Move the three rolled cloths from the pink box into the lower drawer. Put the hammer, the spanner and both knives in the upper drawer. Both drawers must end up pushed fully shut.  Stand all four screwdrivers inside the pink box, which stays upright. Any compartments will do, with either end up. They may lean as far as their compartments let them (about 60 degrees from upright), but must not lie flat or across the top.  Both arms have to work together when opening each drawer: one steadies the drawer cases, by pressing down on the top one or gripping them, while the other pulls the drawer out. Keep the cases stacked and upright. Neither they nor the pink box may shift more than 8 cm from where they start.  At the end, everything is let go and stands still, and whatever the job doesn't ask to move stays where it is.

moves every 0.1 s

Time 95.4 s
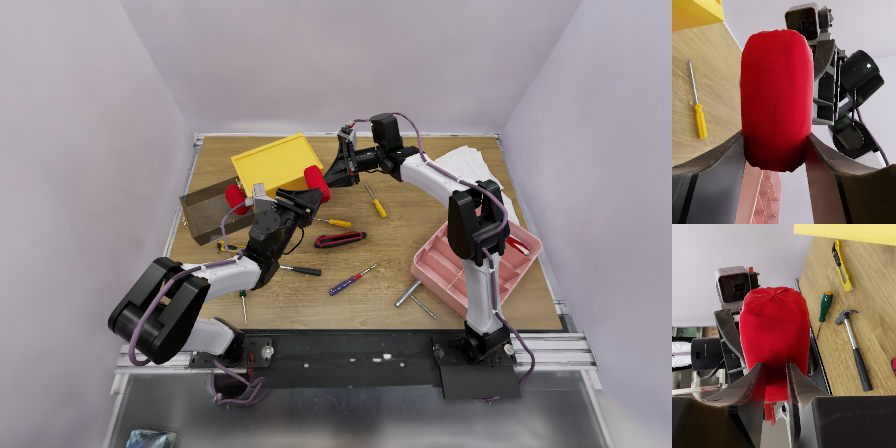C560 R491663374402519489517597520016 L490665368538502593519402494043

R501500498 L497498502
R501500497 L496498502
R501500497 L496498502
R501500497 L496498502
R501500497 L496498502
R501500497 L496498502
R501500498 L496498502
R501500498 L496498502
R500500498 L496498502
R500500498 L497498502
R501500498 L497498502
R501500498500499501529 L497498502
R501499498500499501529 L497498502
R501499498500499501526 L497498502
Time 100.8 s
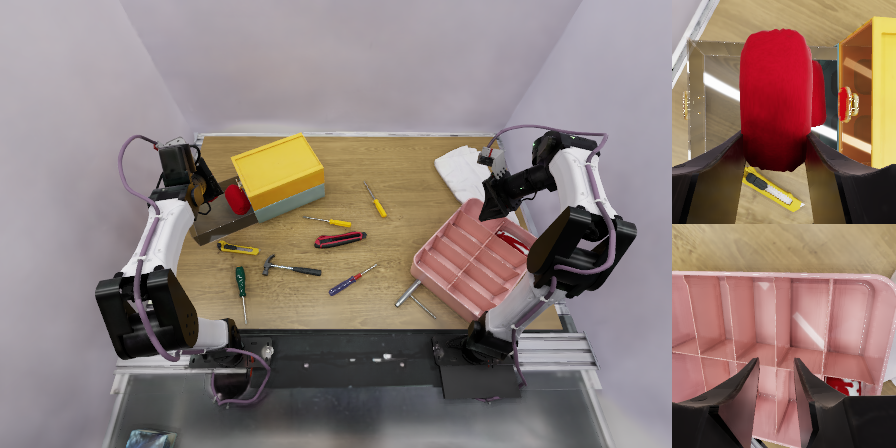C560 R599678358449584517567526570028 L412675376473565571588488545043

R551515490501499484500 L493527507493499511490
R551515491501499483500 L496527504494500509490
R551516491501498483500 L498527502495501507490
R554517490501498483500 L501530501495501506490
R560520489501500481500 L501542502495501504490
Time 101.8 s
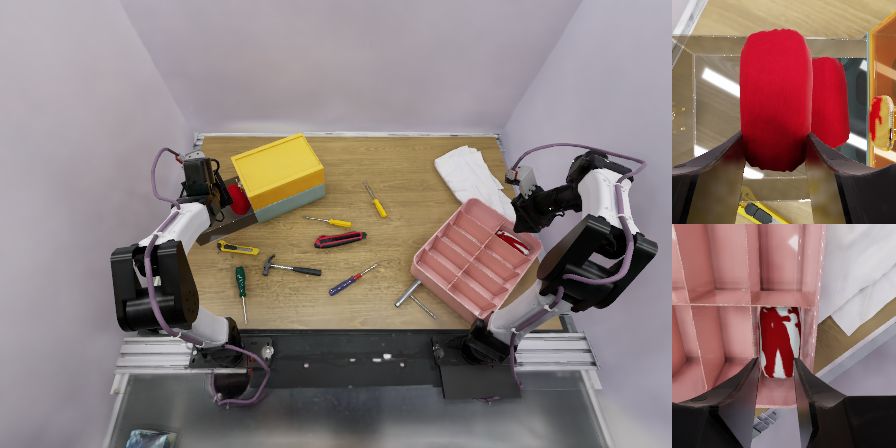C560 R622685353469591528568501573028 L412691379468564570589496545043

R518514489495503492500 L499533496496501502490
R519511490495504492500 L499531494495501502490
R518509492495503493500 L499527494495501502490
R518508493495503493500 L499526492495501502490
R517508492494503494500 L500527490494501502490
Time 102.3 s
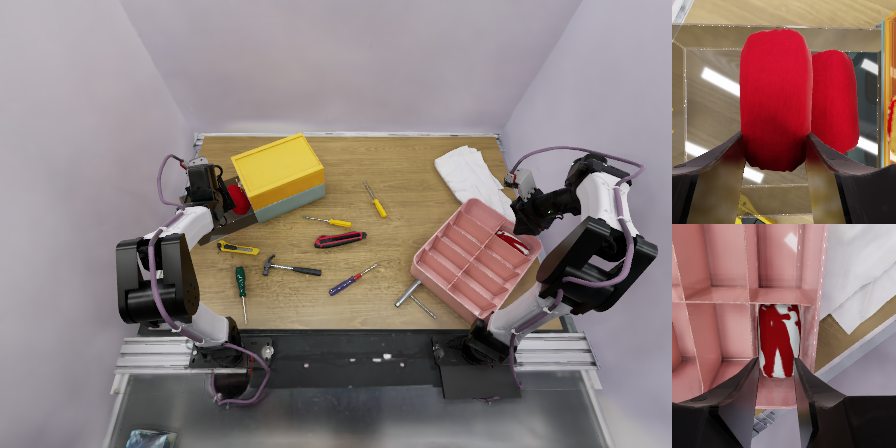C560 R623686353470591529568499574028 L412696379468564569589496545043

R516509492494504494500 L500527489493501502490
R516509491494504494500 L500527489493501502490
R514508492494503495500 L500527489493501502490
R510507494495503496500 L500525490494501502490
R506506496496502498500 L499522490494501502490
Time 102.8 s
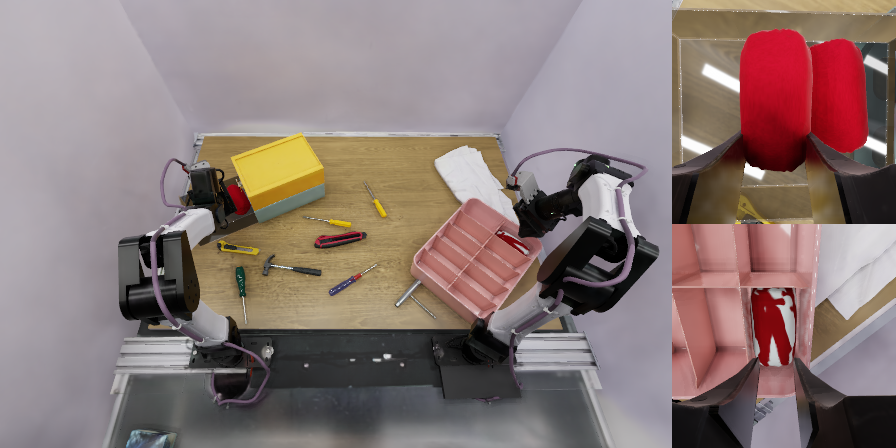C560 R626687351476593527569497572028 L412700378468566568589497545043

R503505498497501499500 L499519491494501502490
R501505499 L499518492495501502515
R499504500 L499518491494501502515
R499502501 L499518491494501502515
R498501501 L500517491494500502500
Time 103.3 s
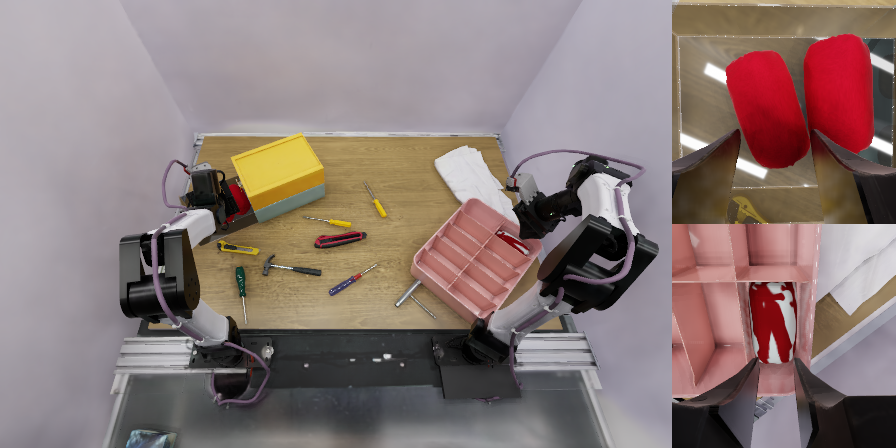C560 R627688350477594524570499572028 L412702377468567567589498545057

R499500501 L500513492496500501500
L501507496
R499499501 L502503498
R499499501
R499499501
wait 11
R500509503502500500500 L500496497498500500500
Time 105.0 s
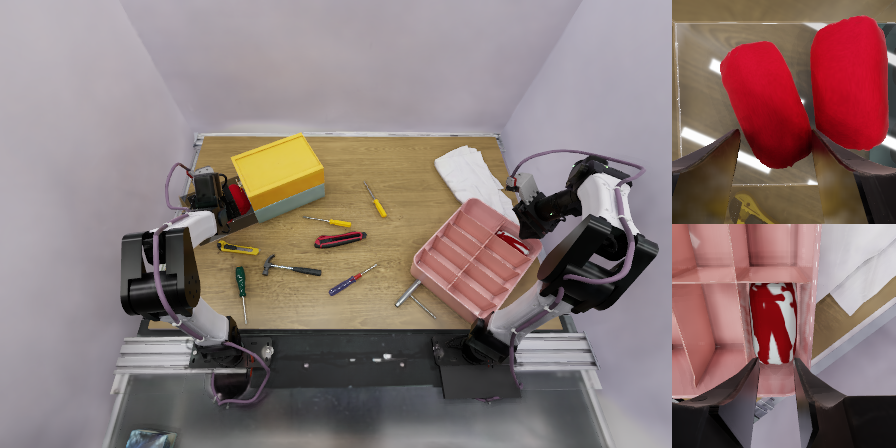C560 R627688351476594525570499572028 L412704376467568565589500545057

R500518505504501498500 L500492494497500499500
R500529504504501498500 L501486494496500499500
R500535502 L500477495
R502529504503501498500 L500462500
R503522505503501498500 L499454502
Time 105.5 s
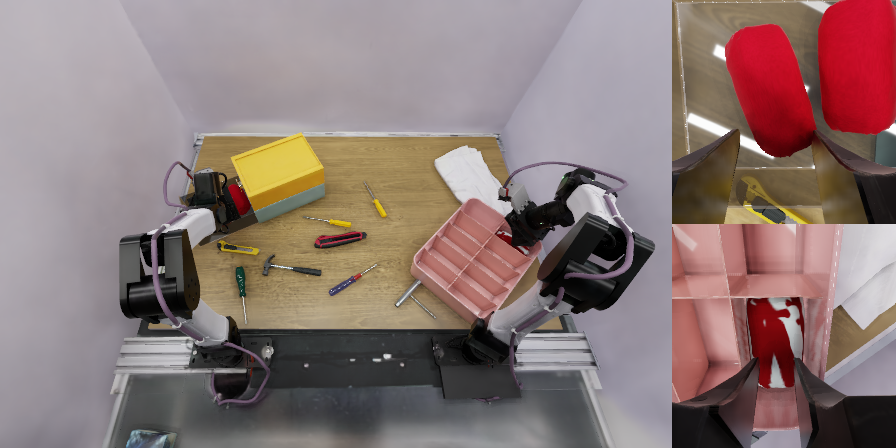C560 R626697350476594526570498571028 L413704372468573560589503545057

R503519504 L499452504503500500500
R501514502 L499463504
R500512500500501500500 L499470503502500500500
R499513498 L500475503503500500500
R498514497498501501500 L499473505504500500500
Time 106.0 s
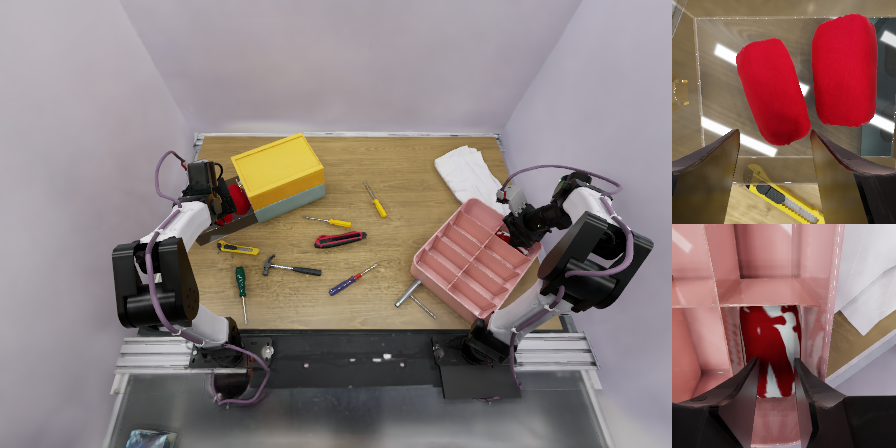C560 R627701351477594527570497571028 L413696373468573560589503545057

R498515497 L499470508506500501500
R498515497 L499468509507500501500
R498512497 L499468509508500501500
R499509497499500500500 L498468509507500501500
R499508498 L498469509507500501500
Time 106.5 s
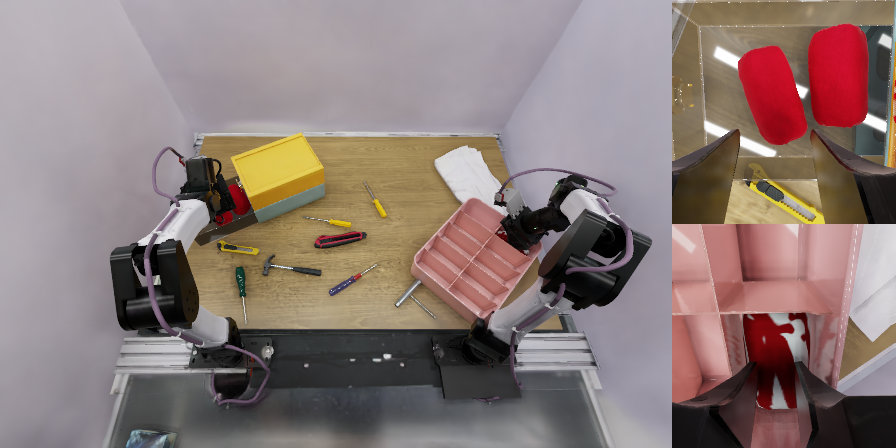C560 R626704350476594526570498571028 L413692374467572561589502545057

R499507498 L498472509507500501500
R499507498 L498475507506500501500
R499507498499500500472 L499477506506500501500
R499507498499500500472 L499477506506500501500
R499507498499500500483 L499477506506500501500
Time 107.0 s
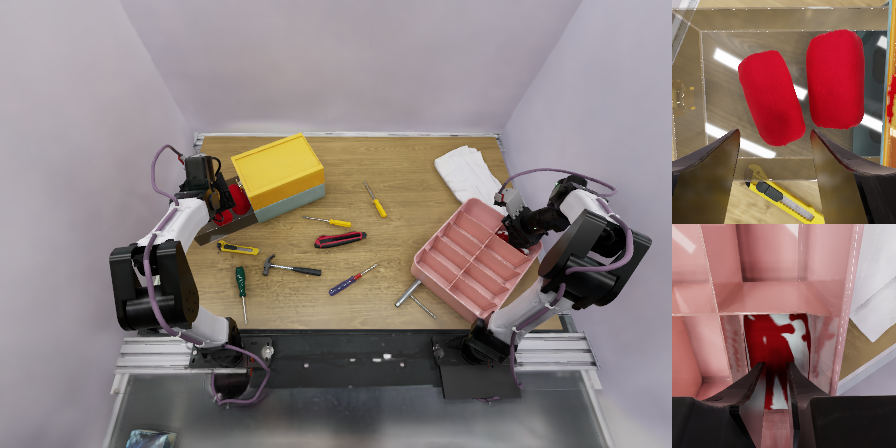C560 R626704350476594526570498571015 L412691374467572562589502545057

R499507498499500500486 L498477506506500501500
R499506498499500500486 L498479506505500501500
R499505498499500500486 L499486504504500500500
R499505497 L499496501
R499504497 L500503498
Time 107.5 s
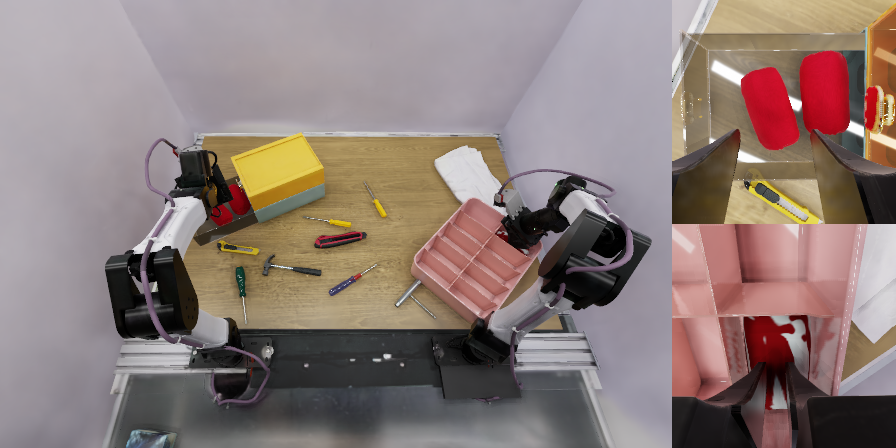C560 R626705350476594526570498571014 L412684376467567566589500545057

R498504497 L500505498
R498504497 L500505498
R499504497 L500504499
R498504497 L501504499
R498504497 L501504499
R499504497 L501504499
R499504497 L501504499
R499504497 L501504499
R499504497 L501504499
R499504497 L501504499
R499504497 L501504499
R499504497 L501504499
R499504497 L500504499
R496493492496500502490 L510501487500502493500
R493483487494500503490 L519498476502504487500
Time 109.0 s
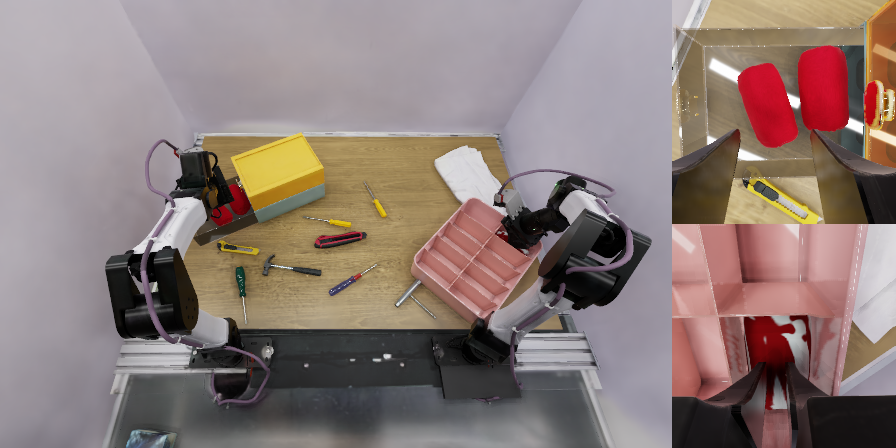C560 R626704350476594526570498571014 L414686375470569565590498543057

R493481488495500503490 L520496476503504487500
R493472488495500503490 L520484472506503485500
R494464490496500502490 L519479471508501484500
R495455491497500502490 L521482463507500482500
R497459494 L516487471505499486500
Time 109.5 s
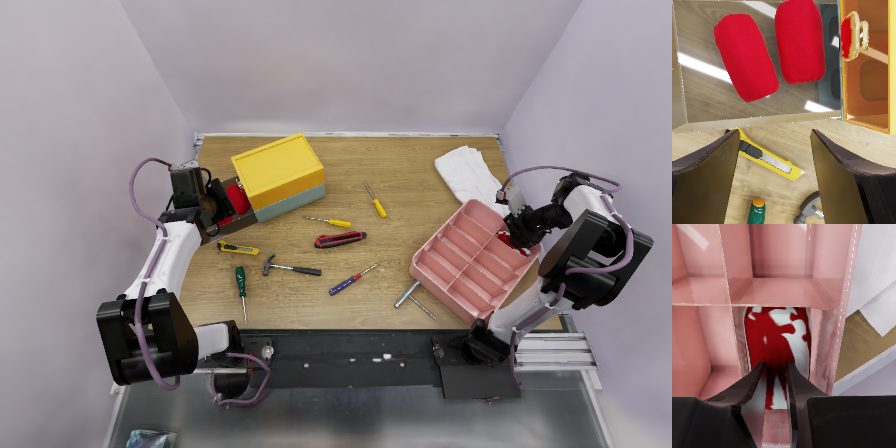C560 R625700348473594521570504571014 L421682363484569571590481539057

R497457495 L518486472505499485500
R497455495 L520487471504498484500
R497450496501501500490 L523488464504498483500
R494451498501502502490 L526482463506496482515
R490456498501504505490 L528480465508495481515
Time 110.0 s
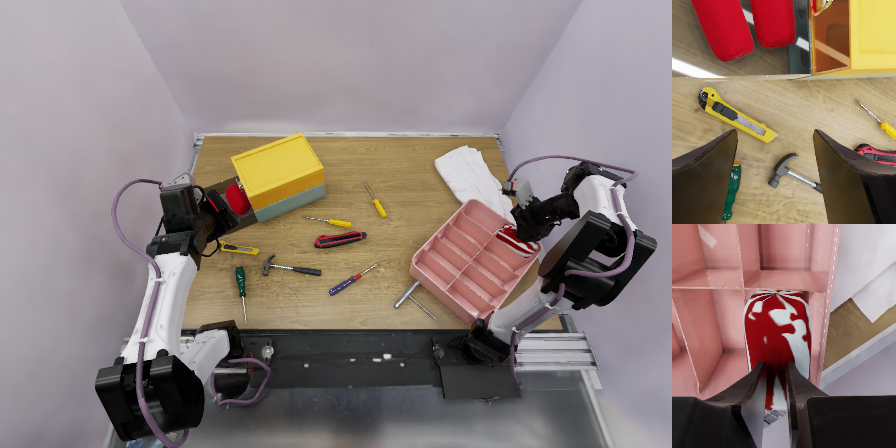C560 R625691348472594520570507571014 L429676351494564576585463538066

R488461499502505506490 L527484468506495482511
R483465499501505507490 L532486472506497481500
R479467500500506508490 L536485475507498480500
R477468500500505508490 L537486478507499481500
R470469501499506509490 L538485478508497481500
